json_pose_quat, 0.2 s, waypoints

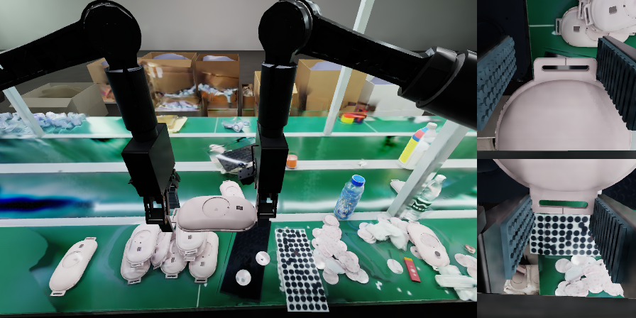R 401 -53 363, 0 0 -100, 100 1 0, 36. L 395 149 358, 1 0 -100, 100 0 1, 51. Base. Camera 107 0 736, 80 0 -61, 0 -100 1
{"right": {"position": [0.401, -0.053, 0.363], "rotation": [0.001, 0.704, 0.710, 0.000], "gripper": 0.036}, "left": {"position": [0.395, 0.149, 0.358], "rotation": [0.003, 0.707, 0.707, 0.001], "gripper": 0.051}, "base": [0.000, 0.000, 0.000]}

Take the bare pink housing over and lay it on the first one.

{"right": {"position": [0.398, -0.054, 0.362], "rotation": [0.000, 0.701, 0.713, -0.002], "gripper": 0.020}, "left": {"position": [0.396, 0.149, 0.358], "gripper": 0.020}}
